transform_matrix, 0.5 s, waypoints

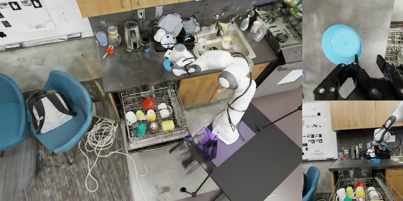R 603 36 95, 22 -9 -97, -89 40 -23, 44. Camera -90 767 1436, 36 -27 -89, -60 -80 0
matrix: -0.408 -0.887 0.215 0.603 -0.913 0.397 -0.093 0.036 -0.003 -0.235 -0.972 0.095; gripper: 0.044

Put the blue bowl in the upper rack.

matrix: -0.404 -0.893 0.197 0.611 -0.915 0.395 -0.086 0.021 0.000 -0.215 -0.977 0.096
